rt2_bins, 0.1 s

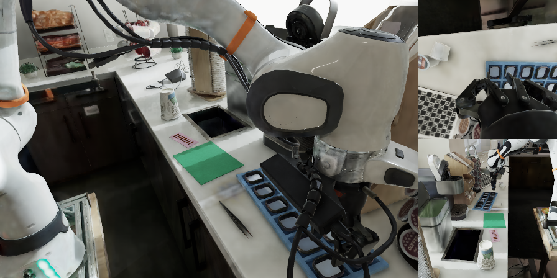R 476 -350 68, -2 -1 -100, 14 99 -1, 52. Camera 193 -551 468, 34 80 -49, 89 -44 -9

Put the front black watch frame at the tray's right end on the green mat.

0 128 128 125 128 128 128 106
